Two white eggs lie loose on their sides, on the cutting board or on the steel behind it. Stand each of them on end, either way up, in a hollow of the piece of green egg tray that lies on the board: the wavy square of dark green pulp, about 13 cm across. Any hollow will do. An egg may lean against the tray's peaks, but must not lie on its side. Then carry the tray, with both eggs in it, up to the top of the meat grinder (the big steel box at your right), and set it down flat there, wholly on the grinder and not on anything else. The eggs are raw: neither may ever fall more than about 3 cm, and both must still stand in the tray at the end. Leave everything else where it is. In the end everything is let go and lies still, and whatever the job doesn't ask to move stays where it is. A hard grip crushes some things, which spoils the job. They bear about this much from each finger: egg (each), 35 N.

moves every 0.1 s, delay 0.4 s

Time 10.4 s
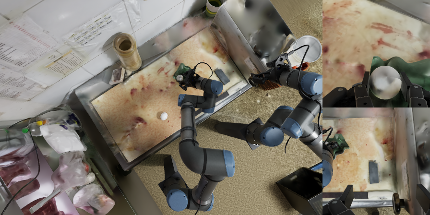C588 R622761310475589537584501555088 L531850316437572530543500590045

L507488497
L513471494499500498500
L516459493499500495500
L513452490497500491500
L507455489496500489500
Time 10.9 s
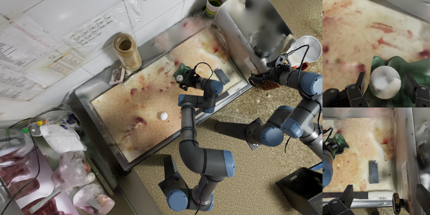C588 R622761310475589537584501555088 L532849315437572530543501590058

L486462476495500488500
L470466465495500488500
L453473453495500489500
L449476450495500490500
L446479448495499490500
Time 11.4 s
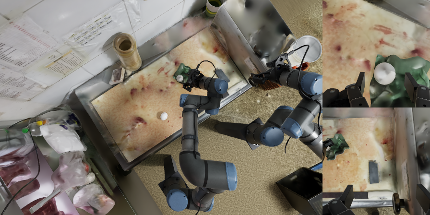C588 R622761310475589537584501555088 L536833311445580526544501590058

L446479447495499490500
L446479448496500490500
L446479447496500490500
L446479448496500490500
L446479447495500490500
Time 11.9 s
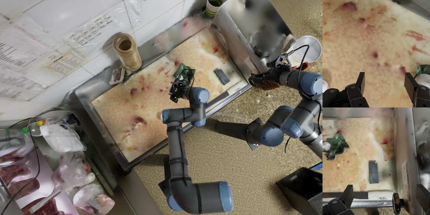C588 R622761310475589537584501555088 L516822290459589519543501590058

L446480447495500490500
L446480447495500490500
L446480447496500490500
L447480447496500490500
L447480447496500490500
